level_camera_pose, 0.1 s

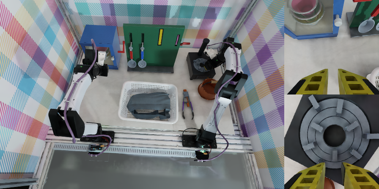R 455 830 645, -17 95 25, 86 1 52, 24. L -226 732 550, 10 76 64, 99 0 -15, 14. Camera 944, 0 89 46, 100 0 0
R614708411483595525586501552024 L444683388510576564599500485014

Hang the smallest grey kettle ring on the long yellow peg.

R613711414485595528586499551024
